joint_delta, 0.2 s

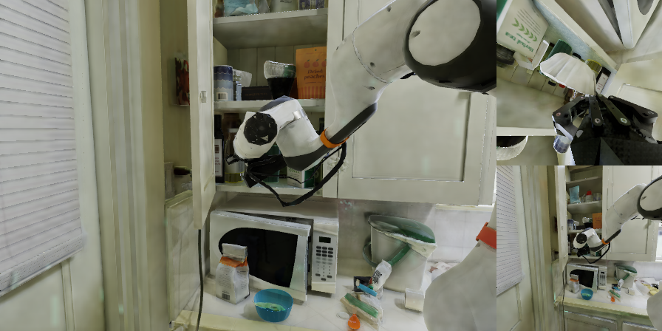R joints -37 0 37 -112 -110 157 88, 739 -31 475, 89 -38 -24, 24 85 -47, 2. Camera -68 433 551, 85 -52 -12, -52 -86 1

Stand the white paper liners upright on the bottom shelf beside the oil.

R506606504572452489494498
